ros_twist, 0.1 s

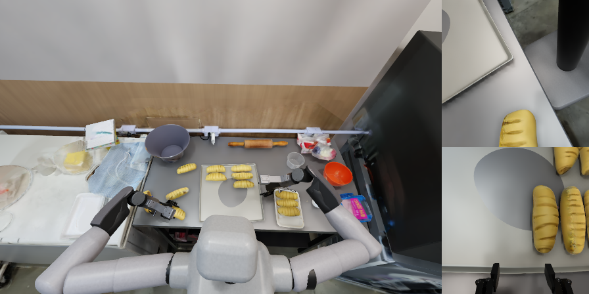R 402 -182 80, 14 53 -84, 98 5 20, 56. L 277 287 26, 8 -49 -87, -89 35 -28, 49. Camera -60 29 1018, 62 2 -78, 3 -100 0

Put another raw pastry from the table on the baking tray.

right_twist: {linear: {x: -0.093, y: -0.162, z: 0.004}, angular: {x: -0.11, y: -0.08, z: -0.08}}
right_gripper: {position: 0.057}
left_twist: {linear: {x: -0.004, y: -0.005, z: 0.078}, angular: {x: 0.00, y: 0.00, z: 0.00}}
left_gripper: {position: 0.044}
